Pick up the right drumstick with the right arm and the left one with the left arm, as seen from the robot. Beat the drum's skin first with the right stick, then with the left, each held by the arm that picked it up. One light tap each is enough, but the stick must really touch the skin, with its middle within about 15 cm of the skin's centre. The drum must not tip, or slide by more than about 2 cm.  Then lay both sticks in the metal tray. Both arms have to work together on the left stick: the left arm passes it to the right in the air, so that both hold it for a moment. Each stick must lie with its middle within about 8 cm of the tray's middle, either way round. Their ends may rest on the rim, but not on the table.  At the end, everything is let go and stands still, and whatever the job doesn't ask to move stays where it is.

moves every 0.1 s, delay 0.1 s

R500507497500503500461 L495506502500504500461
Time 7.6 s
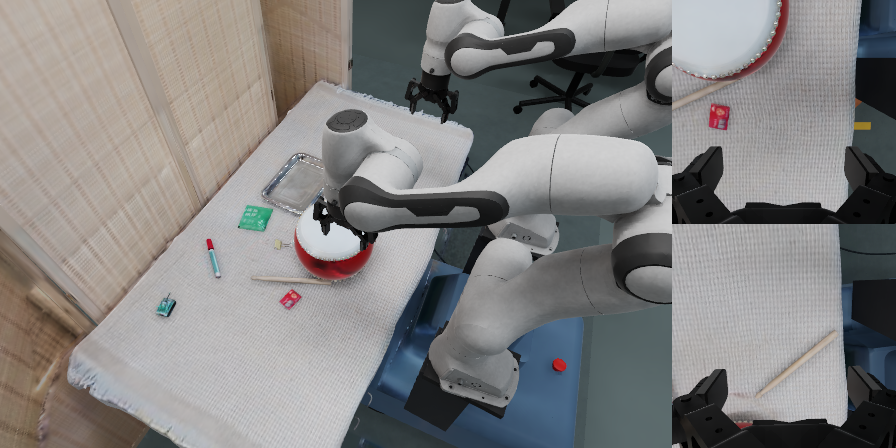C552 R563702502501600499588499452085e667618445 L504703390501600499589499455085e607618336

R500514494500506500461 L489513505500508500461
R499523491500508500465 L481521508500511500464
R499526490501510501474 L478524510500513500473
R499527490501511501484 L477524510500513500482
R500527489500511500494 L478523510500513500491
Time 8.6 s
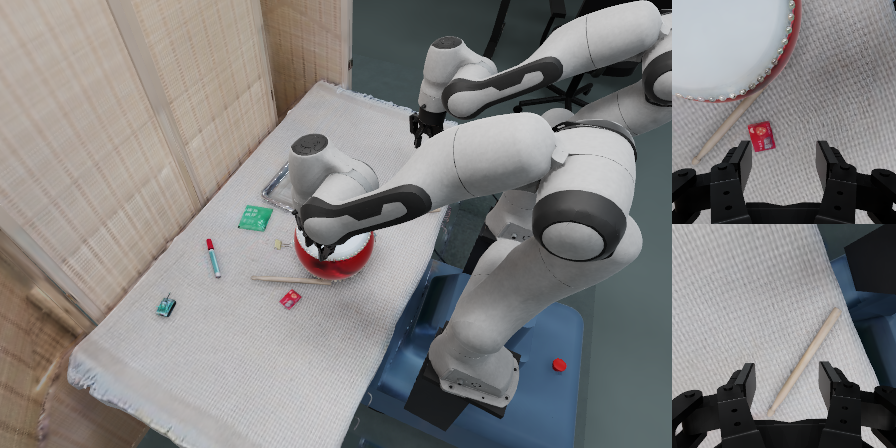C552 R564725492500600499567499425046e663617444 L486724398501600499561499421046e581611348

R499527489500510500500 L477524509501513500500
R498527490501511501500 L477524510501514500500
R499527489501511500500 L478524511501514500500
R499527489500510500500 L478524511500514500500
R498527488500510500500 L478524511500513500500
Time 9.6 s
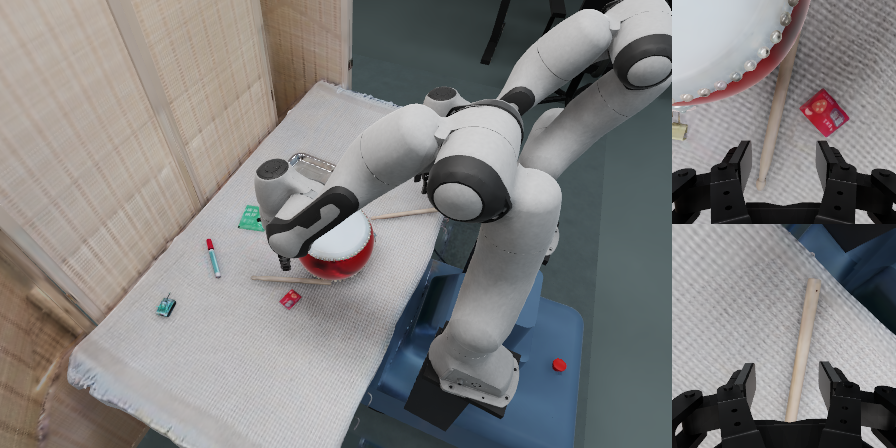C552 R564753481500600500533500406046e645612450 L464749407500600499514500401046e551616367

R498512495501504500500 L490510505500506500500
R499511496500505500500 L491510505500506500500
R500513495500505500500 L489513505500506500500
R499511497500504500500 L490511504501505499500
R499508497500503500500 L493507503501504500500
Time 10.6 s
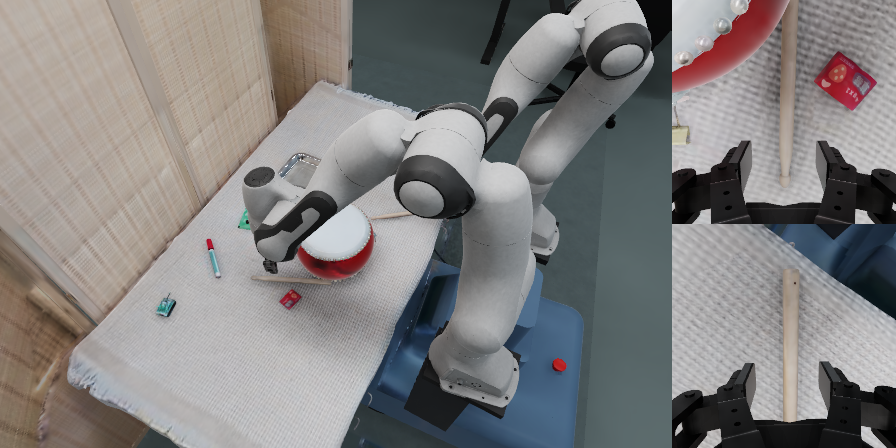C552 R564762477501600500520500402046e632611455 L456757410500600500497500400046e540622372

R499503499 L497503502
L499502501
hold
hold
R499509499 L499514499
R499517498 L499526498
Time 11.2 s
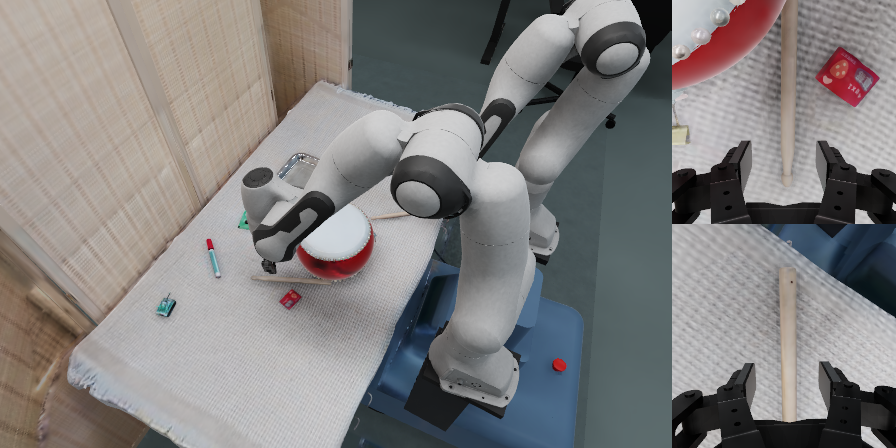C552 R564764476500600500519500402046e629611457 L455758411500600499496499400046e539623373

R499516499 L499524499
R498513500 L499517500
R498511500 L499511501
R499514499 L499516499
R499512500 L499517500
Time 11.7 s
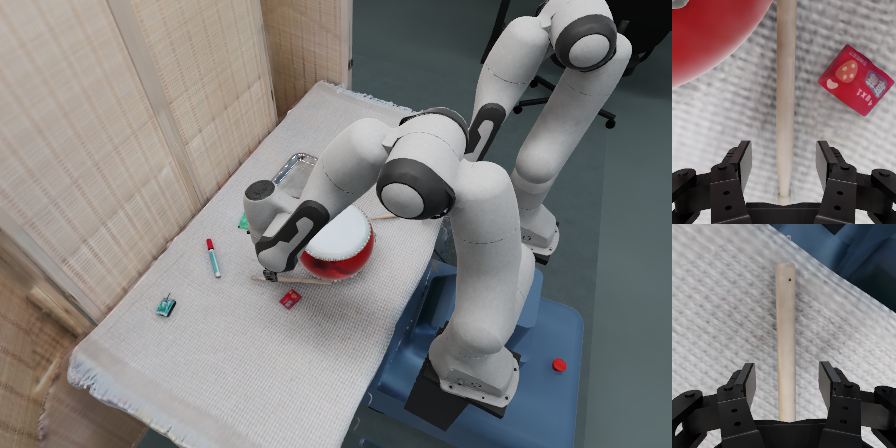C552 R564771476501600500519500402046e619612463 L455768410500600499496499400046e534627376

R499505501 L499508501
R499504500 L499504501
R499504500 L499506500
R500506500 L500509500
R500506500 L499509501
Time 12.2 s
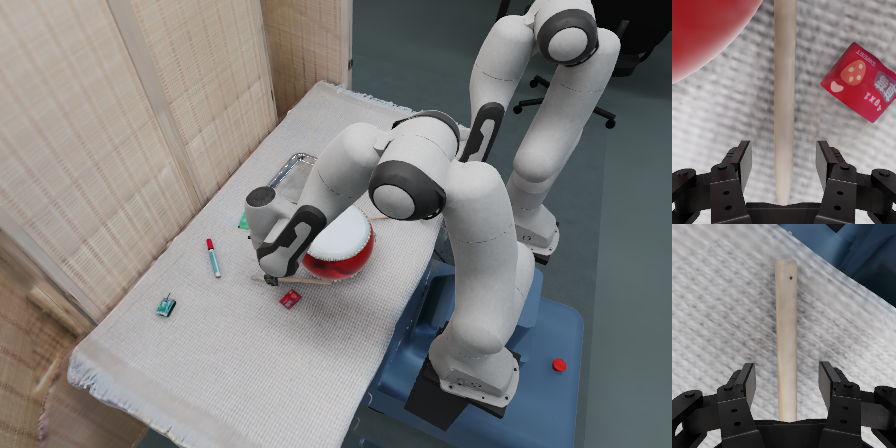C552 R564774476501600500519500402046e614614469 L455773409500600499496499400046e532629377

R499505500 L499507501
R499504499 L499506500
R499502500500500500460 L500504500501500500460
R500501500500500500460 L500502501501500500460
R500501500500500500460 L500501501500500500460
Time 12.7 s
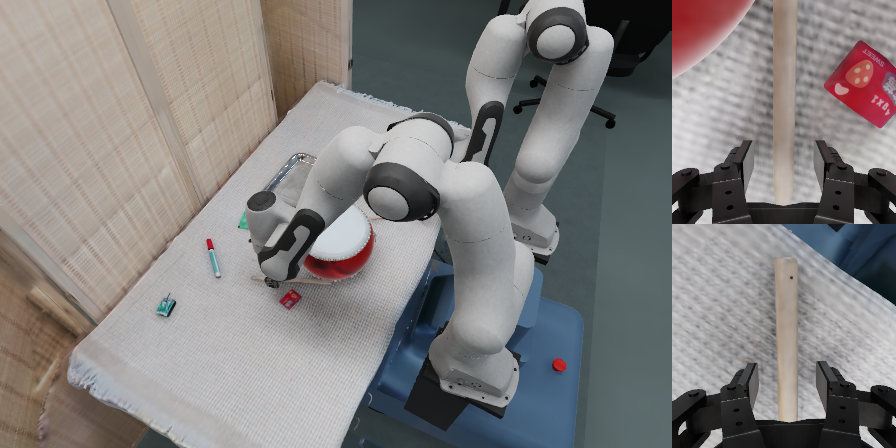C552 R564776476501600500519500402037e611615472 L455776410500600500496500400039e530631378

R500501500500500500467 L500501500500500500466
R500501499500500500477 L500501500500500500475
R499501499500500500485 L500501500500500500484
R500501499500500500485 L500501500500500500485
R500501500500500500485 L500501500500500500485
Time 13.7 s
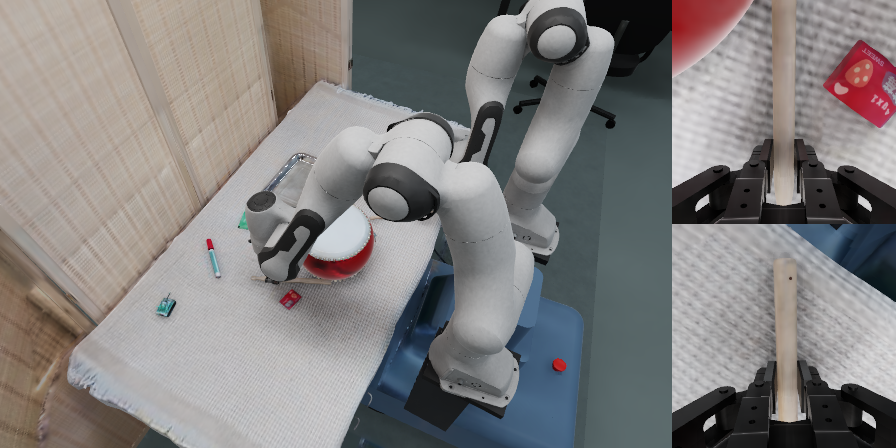C552 R562774476500600500519500402015e613614470 L455775409500600500496500400015e530630377

R494473503 L501479485
R493475502500499500490 L502481490
R492477503 L502483491
R492477503500498500490 L502482492
R492476502 L502480493
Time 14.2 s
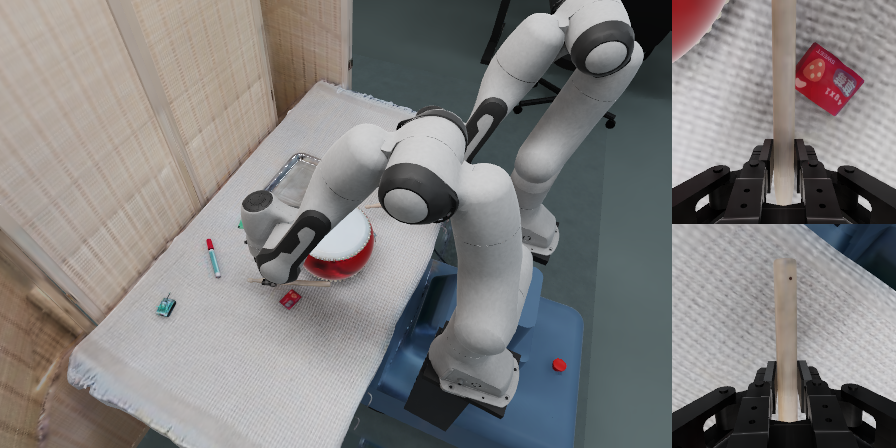C552 R558762477500600500520500402015e626611457 L455767402500600500496500400015e535625372

R491474502 L502480493
R490473502499499499490 L502480493500499500490
R488471502499497499490 L502477492
R487469501500497499490 L503474493499498500490
R484467500500495500490 L503471494499498500490
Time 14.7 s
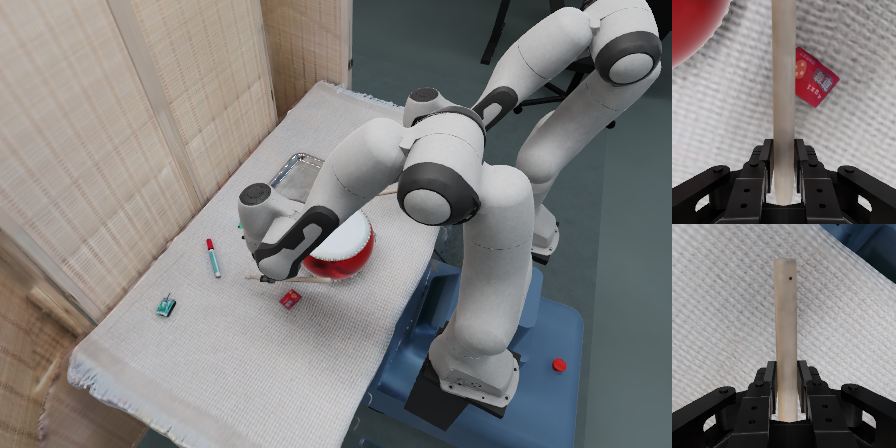C552 R552749478500600500524500403015e636611451 L455757399499600501498501400015e541621368

R482466499500493499490 L504470495499497500490
R477470496500489499490 L505467499500495500490
R474474494501486498490 L506463502500493500490
R471484489501484499490 L508464509499490500490
R470490488500483498490 L509468512499488501490
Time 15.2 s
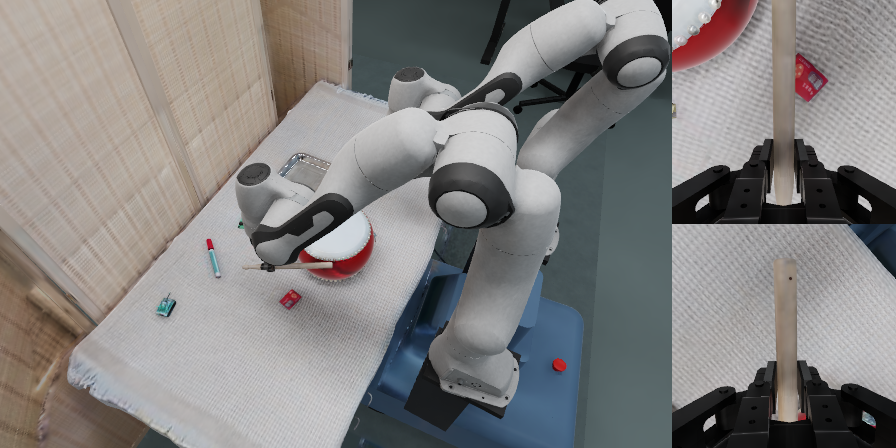C552 R540734476501600501542500409015e638611450 L457741399499600501508501400015e551616364

R469495488500483498490 L509480517499487501490
R470496491501485498490 L508488517499487501490
R481497495501491499490 L505495510499492500490
R486499496501493499490 L503495509499494501490
R486499496501492500490 L504496508499492500490
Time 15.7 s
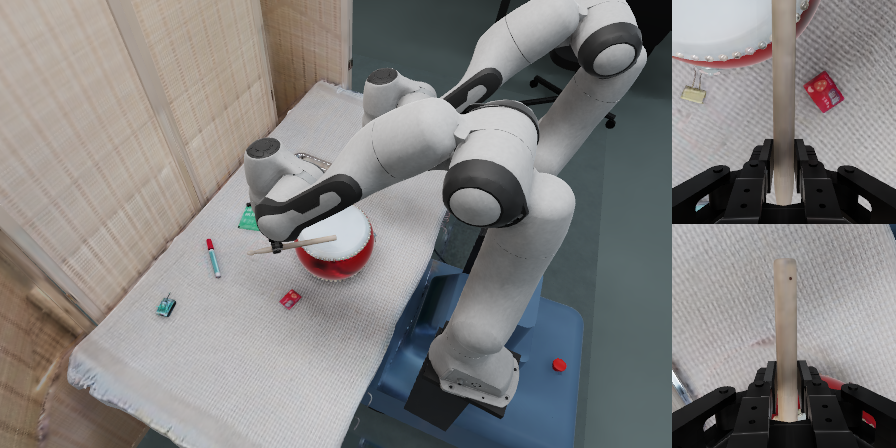C552 R526732471503600502564500423015e627611456 L460733407497600500527500404015e556614363

R482499495500492500490 L505495510499493501490
R486500497500494499490 L504495508499495500490
R493499500501497499490 L501496502500497500490
R495498499501497500490 L501497502500497500490
R495498499 L502497504500497500490
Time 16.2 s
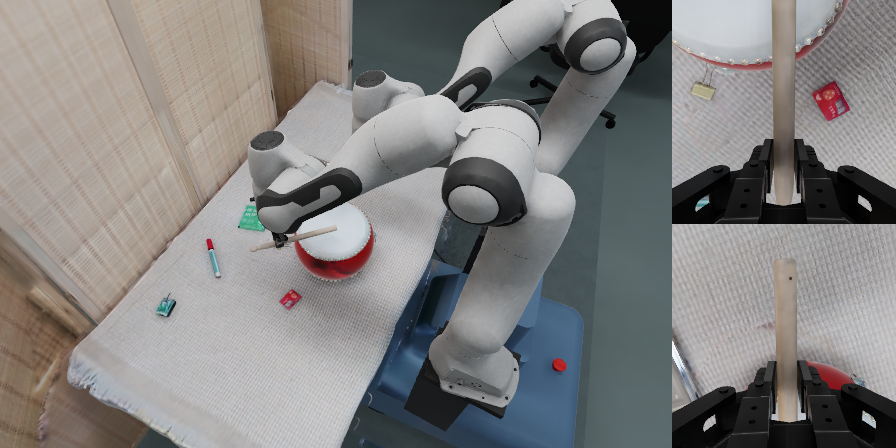C552 R519732469503600502571500430015e621612460 L461732411497600499536500407015e556614363

R493499498501497500490 L503497505499497501490
R493500499501497499490 L502497504499497501490
R493500498500497499490 L502497503499497500490
R494499499500497500490 L501497503500497500490
R496499500 L501497502
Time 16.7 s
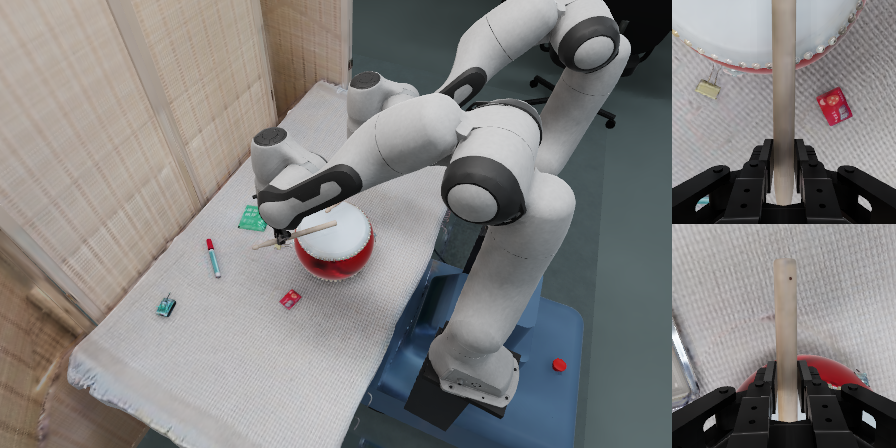C552 R516732468503600502575499434015e619612461 L462732413496600498542500409015e556614364

L501498501
hold
hold
hold
hold
hold
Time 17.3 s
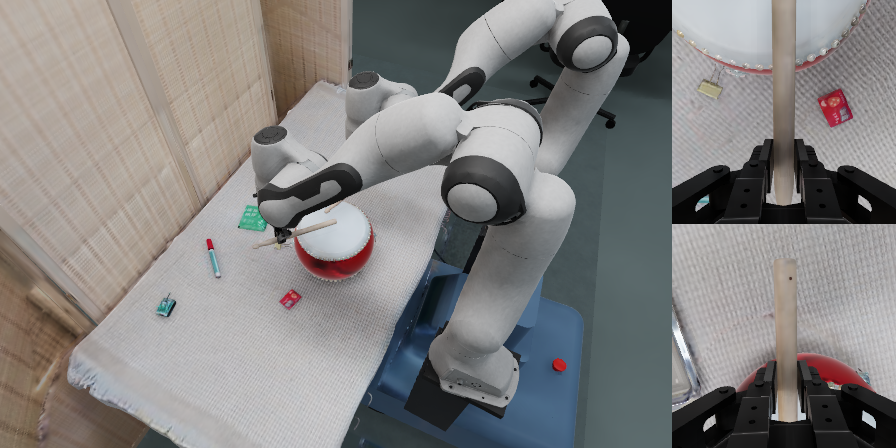C552 R515732468502600503576500435015e618612462 L462732414496600498542500409015e556614364

hold
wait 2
R500505499505500496490
R500512499509500492490
R496514497509500491490
R495512499507500493490
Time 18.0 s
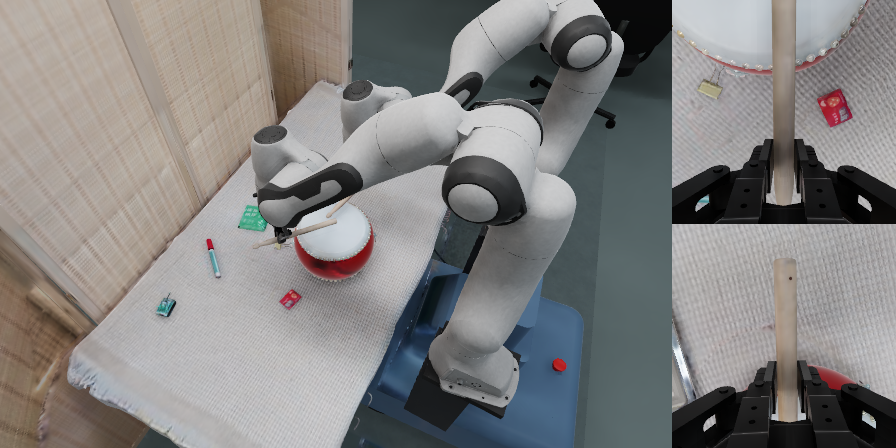C552 R516735467509599511576500435015e615613463 L462731414497600498542500409015e557614364

R497506501505500495490
R499504498503500497490
R500498499497500502490
R502492502493500506490
R503485503490500509490 L501506500498500505490
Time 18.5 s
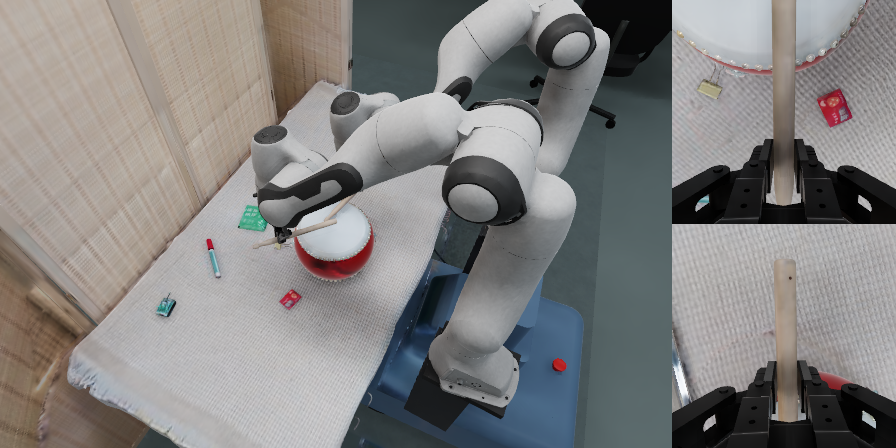C552 R514737467512598514576500435015e609615465 L462731414497600498542500409015e557614364

R505484502489500509490 L502511501495500510490
R502492499493500506490 L504514502495500512490
R502500500497500502490 L503511502496500510490
R500503499 L499505499498500507490
L500503500498500504490
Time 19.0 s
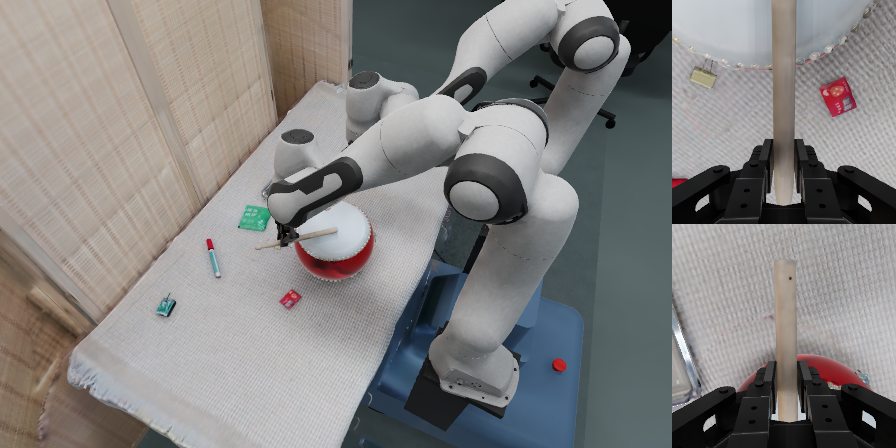C552 R516732468503600503576500435015e619612461 L463736414482598491542500409015e558613364

L499498500501500498490
L498495500503500493490
L497493499504500492490
L497493500503500493490
L499495501503500494490
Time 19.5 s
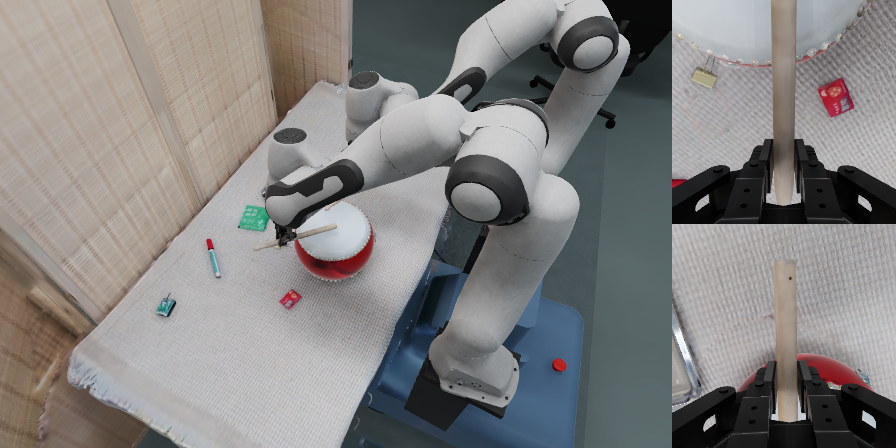C552 R515732468503600503576500435015e618612461 L463734413487599494543500410015e558613363

L498494501503501493490
L497494500503501493490
L498497501502500495490
L498500502
L499502501
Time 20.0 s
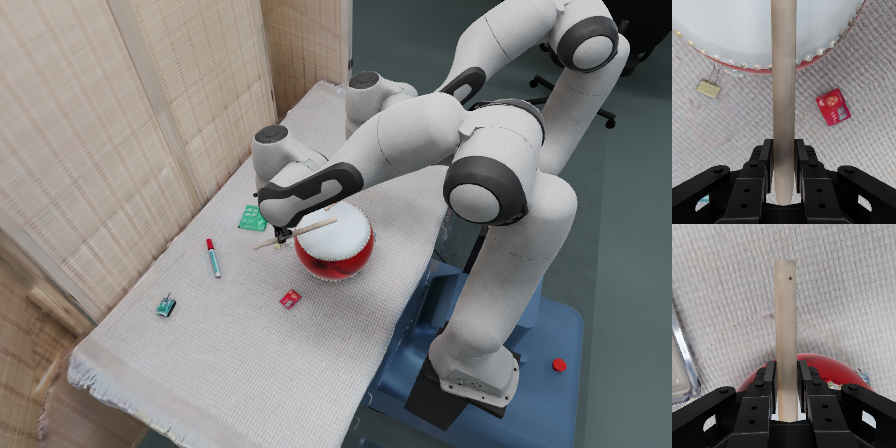C552 R515732468503600503576500435015e618612461 L462731413496600498542500409015e557614363

hold
hold
hold
hold
hold
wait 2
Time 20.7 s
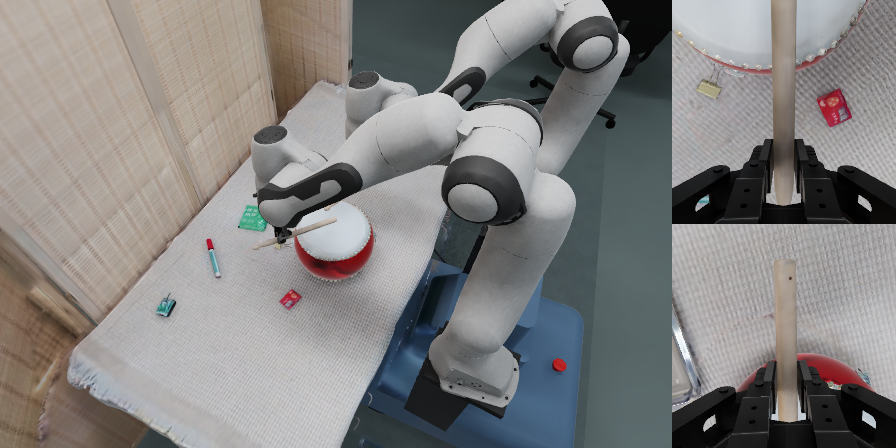C552 R515732468503600503576500435015e618612462 L462731414497600498542500409015e556614364

R495501508 L501500504
R489502516 L501499508500498500490
R483504526 L501499512500497500490
R480505528 L501500514500497499490
R479505528501499499490 L502500514500496499490
R480505528 L501499514500496499490
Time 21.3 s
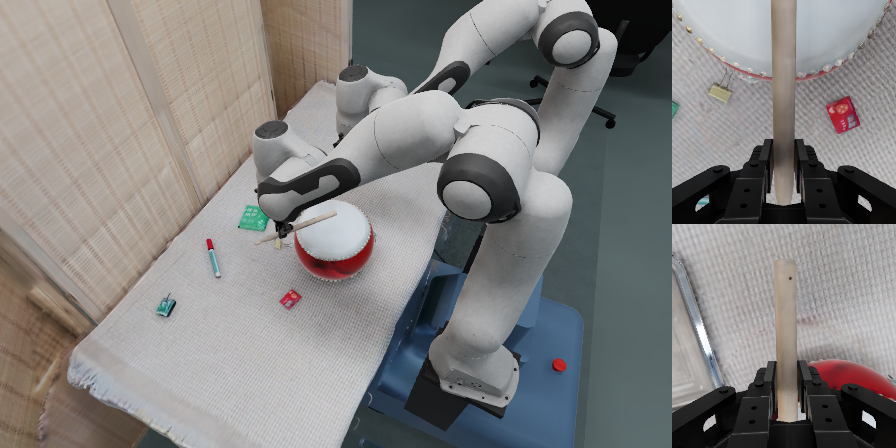C552 R508734478502600502576500435015e611614468 L462731419497600499546500411015e555614365

R480507528501498499490 L502499513500497499490
R480509528501497499490 L502499513500497499490
R481513526502496499490 L501500514500496499490
R481515525502496498490 L502499514500496499490
R482518523503495498490 L501499514500496499490
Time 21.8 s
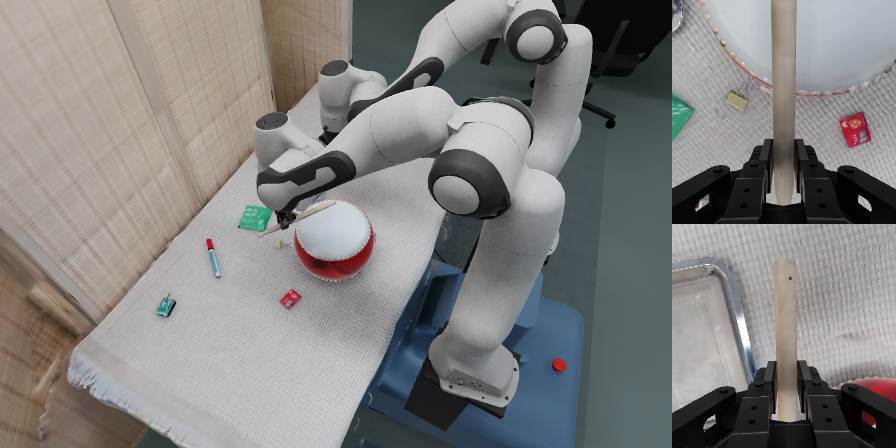C552 R498739492503600504579500439015e600620477 L463731426498600499551500414015e554615368

R482521522503494498490 L502499514500497500490
R483523520503494498490 L502499514500497500490
R483523520502494499490 L502499514500496499490
R483523521502494499490 L501499513500496499490
R484524520503495499490 L501499513500497499490
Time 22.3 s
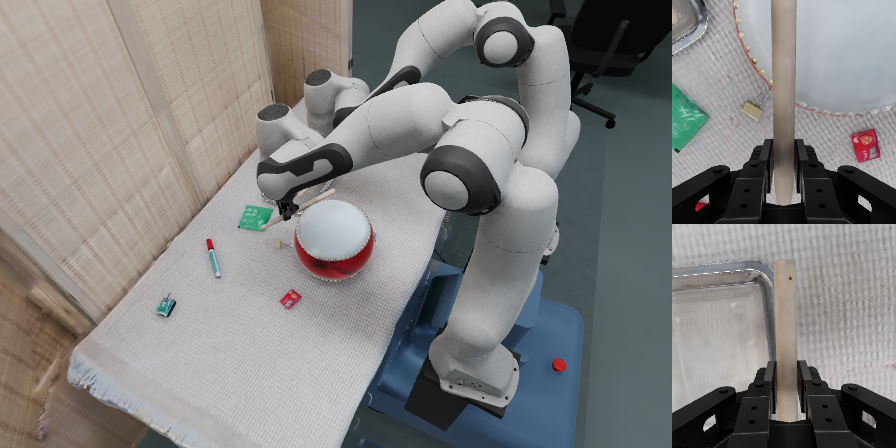C552 R489751503505600508585499447015e589630486 L463731433499600500557500418015e552617370

R485525519503495499490 L502500514500497499490
R485524517502495499490 L502499513500496499490
R491515512 L500499508
R493512509502499500490 L501499506
R494511507502498500490 L501500506500498500490
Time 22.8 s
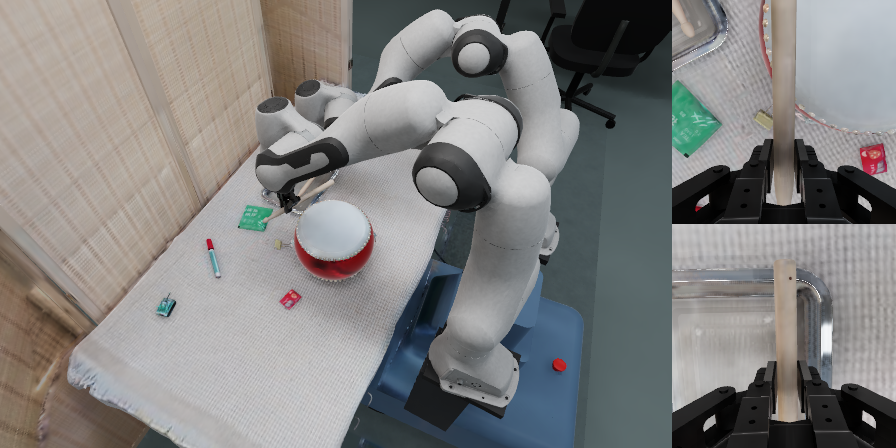C552 R483762511506599510588499453015e580640491 L464731439500600500561500420015e550618373

R493514508 L501500508
R494514509501499499490 L501500506
R496505505 L500499503500499499490
R497503502 L501499502
R498504502 L501499503
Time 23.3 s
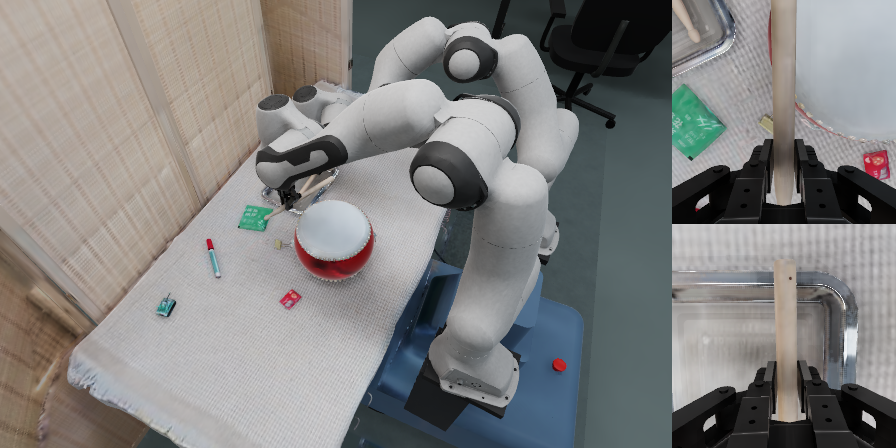C552 R480768514506599511589499455015e577644492 L464731442500600501562500422015e549618374

R499507504 L501500503499499500490
R498507503 L501500503
R497505503 L500500502
R497506503 L500499502500499500490
R498504502
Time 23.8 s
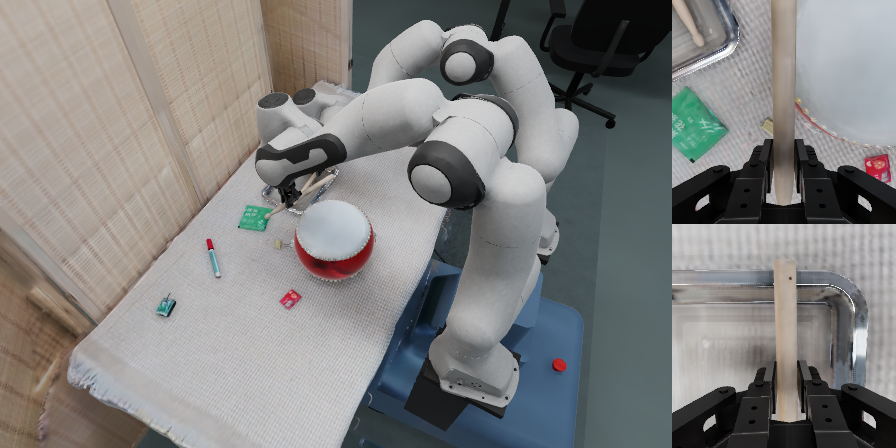C552 R479771515507599511589499455015e575646493 L464731443501600501563500422015e549619375

R499501501501499500527
R500500501501499500527
R500500501501499500527
R500500500501500500517
R500500500501500500508
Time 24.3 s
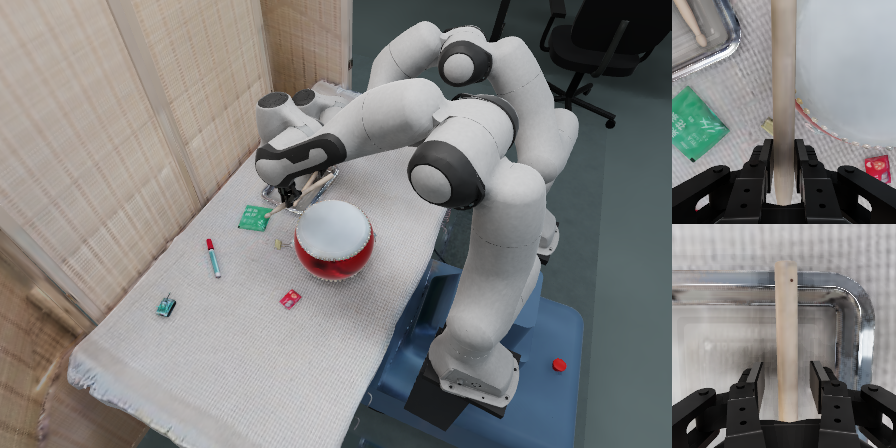C552 R479772515507599512590499455038e575647493 L464730444501600501564500423015e549619375

hold
hold
hold
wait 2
R500488499499500501500 L500505507500497500490
R500476499497499501500 L500509514500493499490
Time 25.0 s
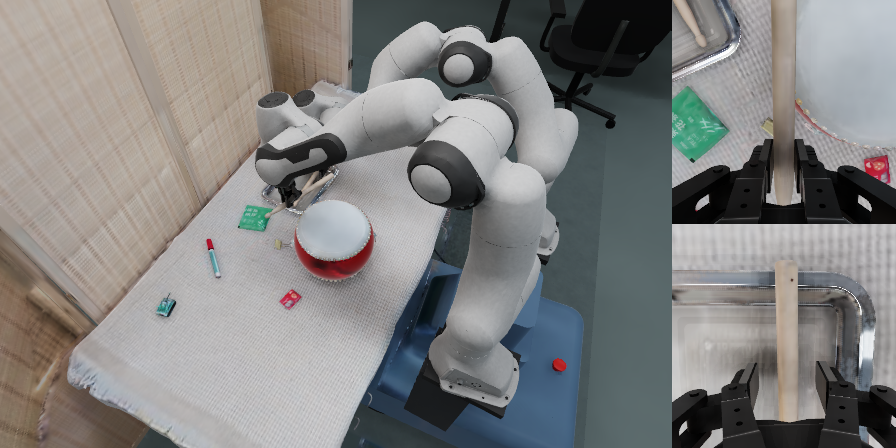C552 R479771515506599512590500456042e576646493 L464731444501600501564500423015e548619375

R501465497492498503500 L500514522501491499490
R502464496488498505500 L499515524502491499490
R502475497490499505500 L499511518501493499490
R501475496491498504500 L500510517501493499490
R498471492490497504500 L500510520501492499490
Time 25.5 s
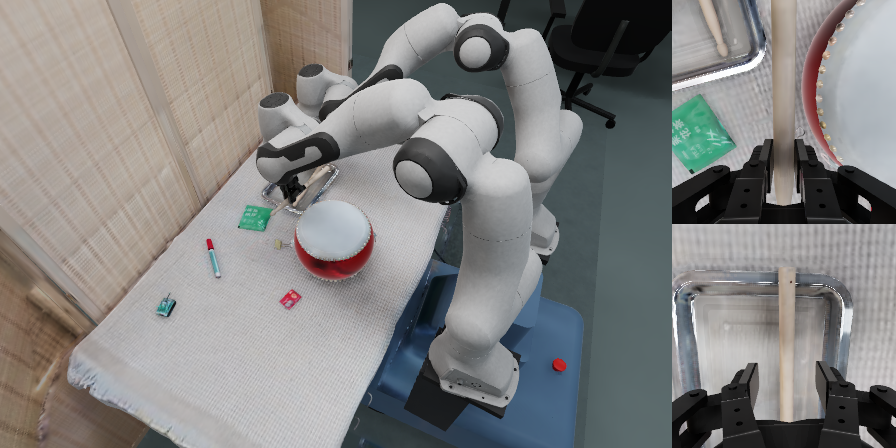C552 R479756515499600500591500458042e583638495 L465737453503600502575500434015e544623381

R499467495490498504500 L500511520502493500490
R501466498492499503500 L499511520501495500490
R498469494492499502500 L499510519501496499490
R497468494493498502500 L499510520501496499490
R497470497494498502500 L499511525501495499490
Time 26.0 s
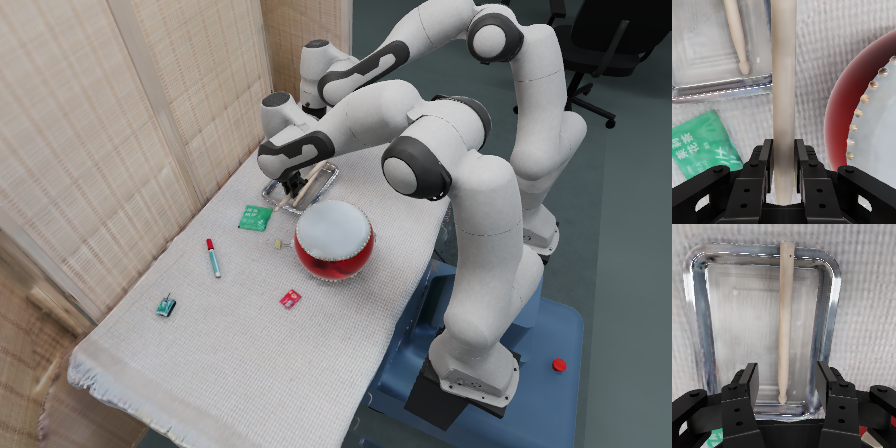C552 R478740512494599485592500460042e590633496 L465742463503600504582500442015e541627386

R498477497494499502500 L499510527501494500490
R499487496496499501500 L499506521501496500490
R499494499 L500503516501496500490
L499500514501494499490
L499500517501494499490
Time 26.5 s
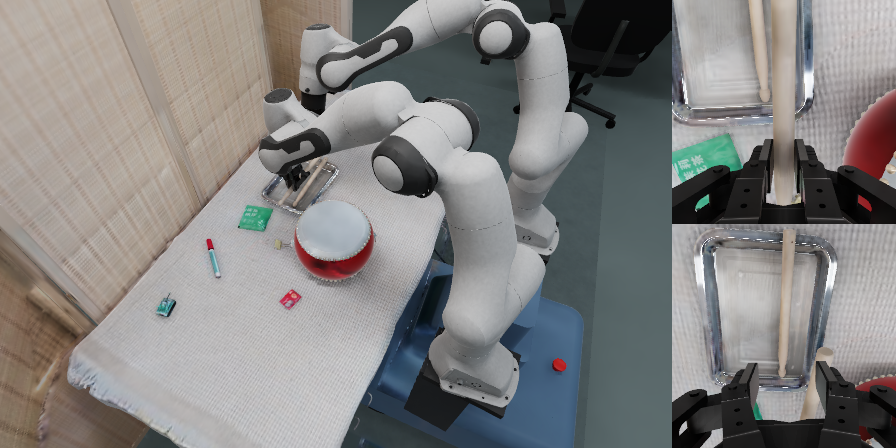C552 R477731512492598480592500461042e592631495 L465745473503600506587500450015e538632392

L500502515501496499490
L499501508
L499500505500497500490
L500499507500496500490
L500499508501497500490
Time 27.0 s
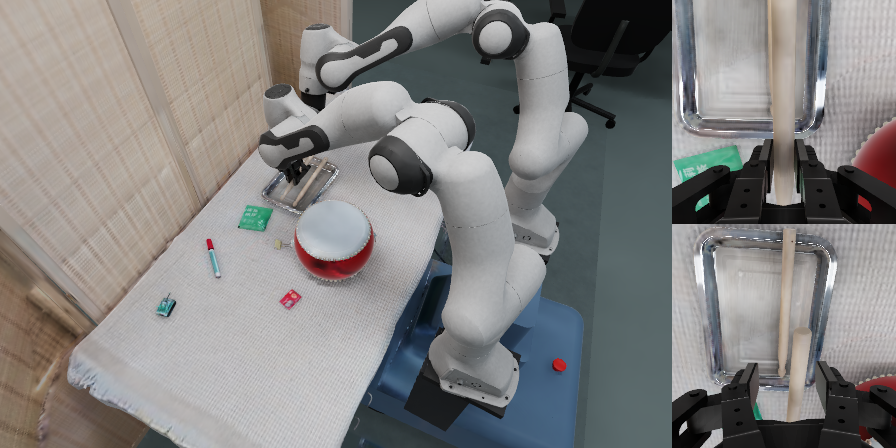C552 R477731511492598480592500461042e592632495 L465745479503600507590500456015e537635394

L500499507501497500490
L499500506501497499490
L499500507501497499490
L500501505
hold
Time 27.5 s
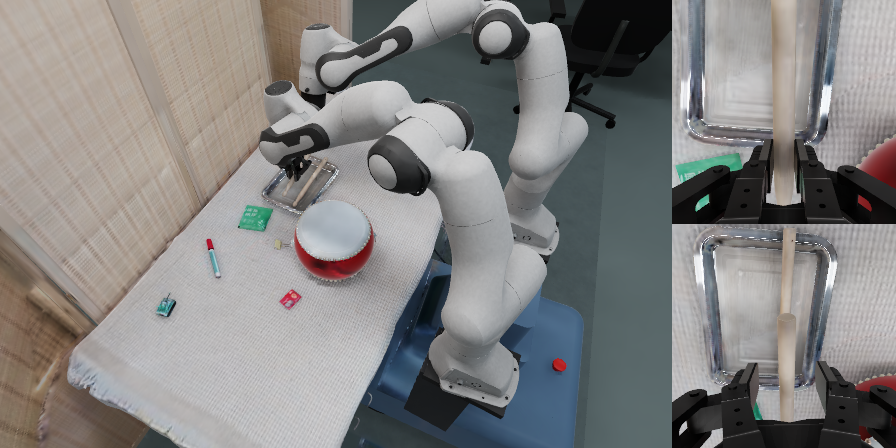C552 R477731511492597479592500461042e592632496 L465744482504600508592500461015e537636396

hold
hold
R500509498
R499515497
R498518496
R498514498
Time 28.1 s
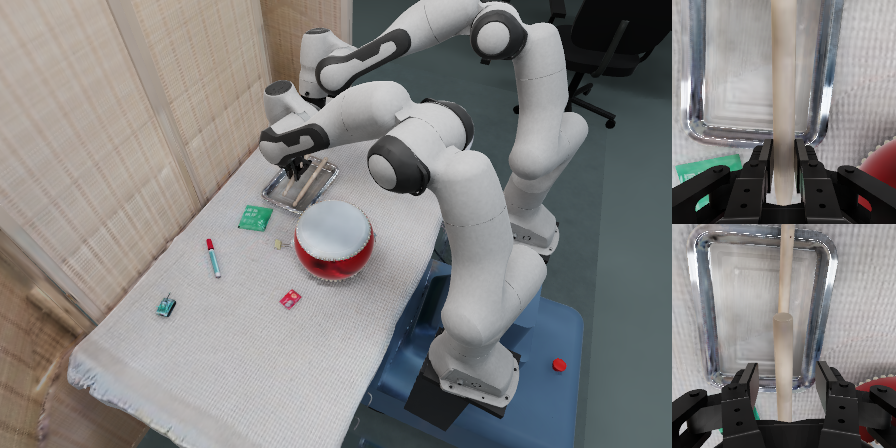C552 R477735510492597478592499462042e591633496 L465744483504600508592500461015e537636396

R499506500
R499505500
R499507500
R499509499
R499509500
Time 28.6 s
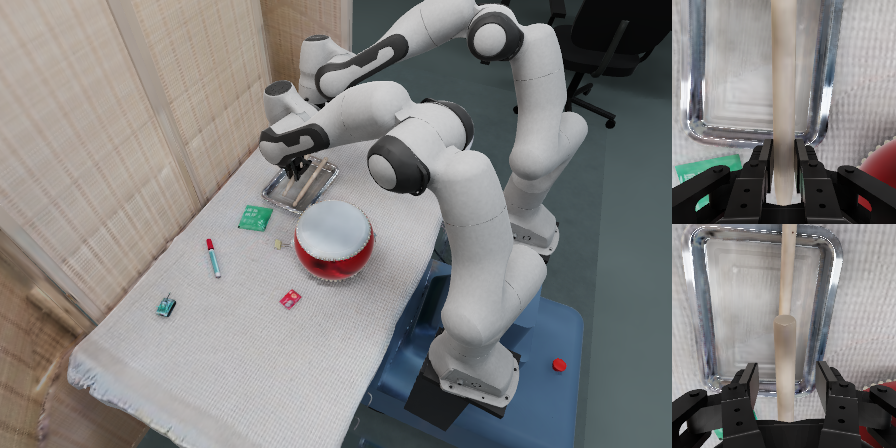C552 R476739509492597478592499462042e590634497 L465744483504600508592500461015e537636396

R500507500
R500506500
R500504500501501500460
R499502501501501500460
R500501501501500500462
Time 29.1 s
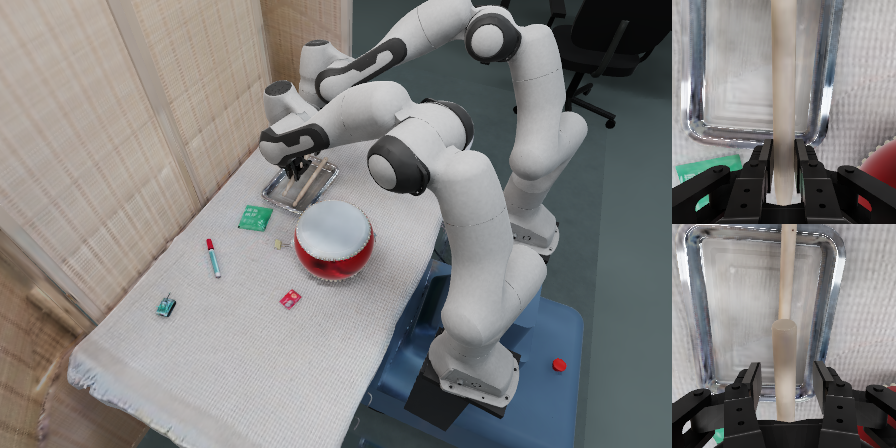C552 R476742509492597478592499461033e589635497 L465744483504600509592500461015e537636396

R500501501501500500472
R500501501501500500482
R500501500500500500485
R500501500500500500485
R500500500500500500485 L499499500500500501540
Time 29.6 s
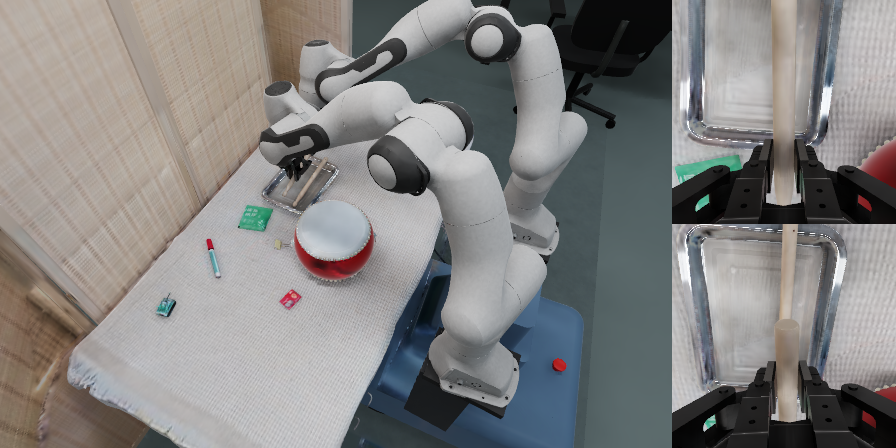C552 R476742509492597479592499461015e589635497 L465745483504600508592500461015e537636396

L499499500500500501540
L498493496499500500540
L498488491499500500536
R498505505 L494479488499500500527
R495510511499501501490 L494477485499501500519
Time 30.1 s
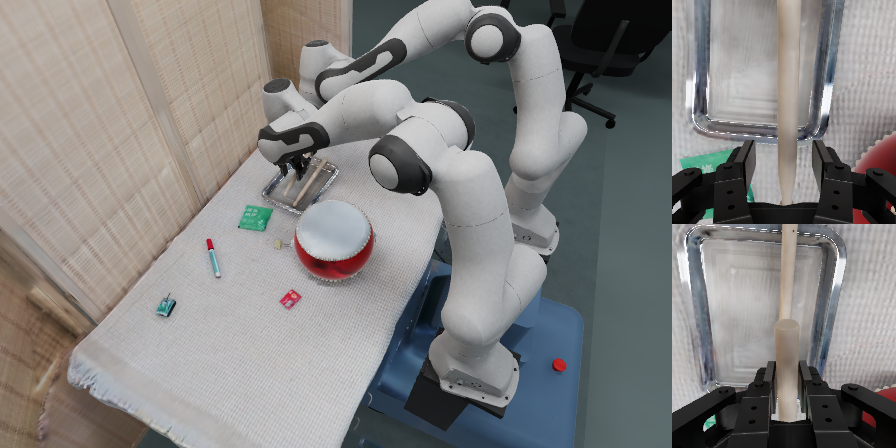C552 R476742509492597479592499461015e588636498 L463741481503600508592500462045e538635395

R491518518 L494477483498501500511
R489521520498501501490 L493477483498501501500
R489521520 L494478482497501501500
R490520520499501501490 L494478482
R491521519499502501490 L495479482498500501500
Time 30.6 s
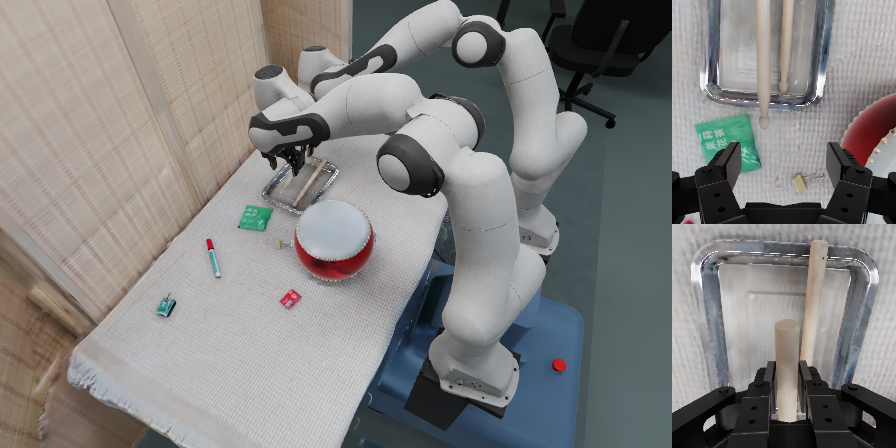C552 R472752518490597477591499459015e584644503 L460729473502600505592500461060e540630389

R491521519498502501490 L494478481497500501500
R491523519498501501490 L495478481497500501500
R491521518498501501490 L495479484497500501500
R494512510 L497488490
R495510507 L499493493
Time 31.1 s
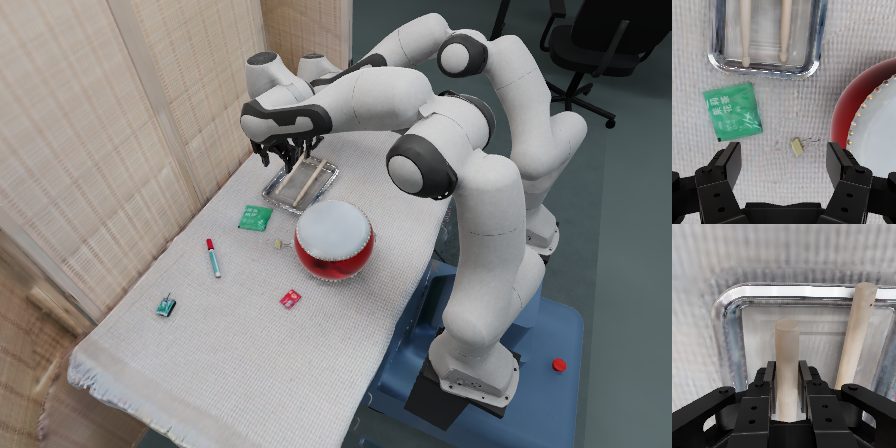C552 R468763528488596474590500456015e579655508 L457717464500600501592500462060e543626385

R496510505499500500490 L498495495
R497514507 L498493493
R497512507 L499493494499501500500
R497504504 L500497497
R497502502
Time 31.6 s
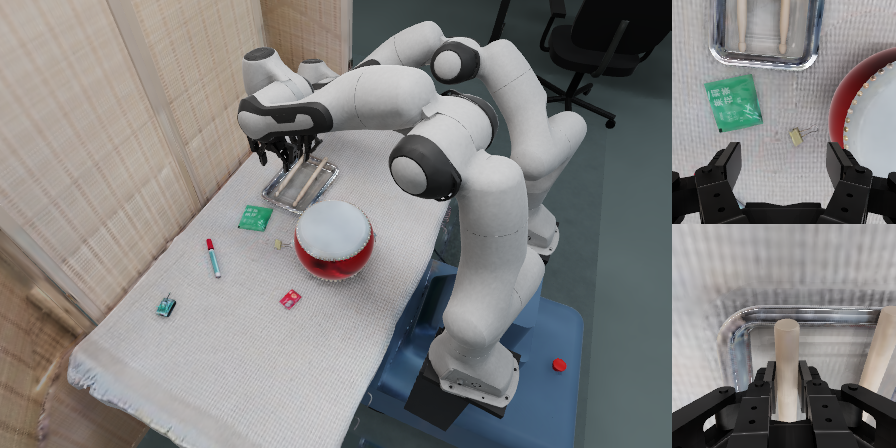C552 R467769530488596473590499456015e577661510 L456714462500600501592500461060e544625384

R499505501
R499508503
R498507504
R497506503500501501490
R498503502
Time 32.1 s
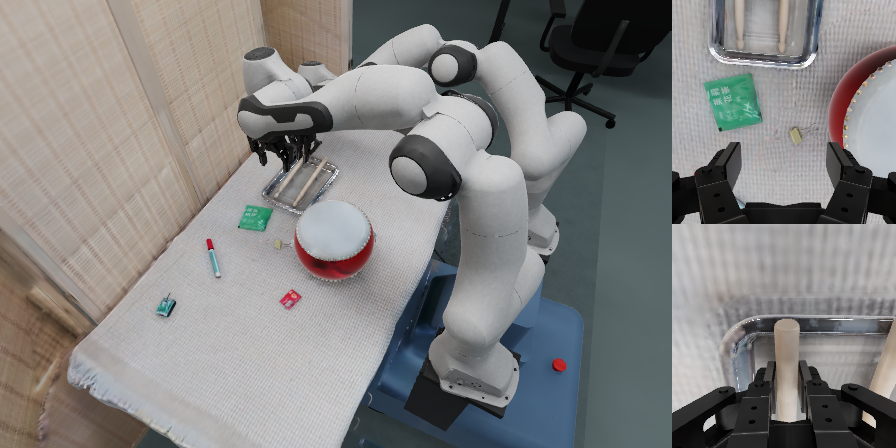C552 R466772531488596473590499456015e576663510 L456714462500600500592500461060e544625384

R499502501500500501525
R500501500500500500525
R500501500500500500525
R499500500500500500516
R499499500500500500506
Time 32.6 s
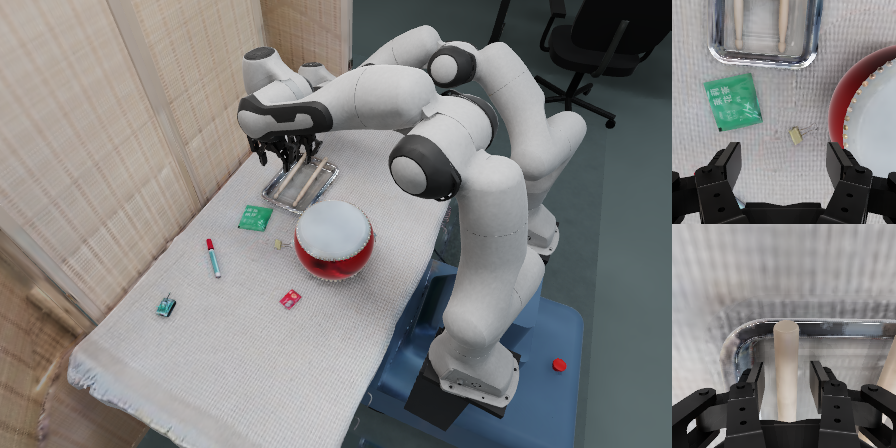C552 R466773532487596473590499456037e576663510 L456714462500600500592500461060e543625384

hold
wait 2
R502490503
R503479506
R505460509
R506450508
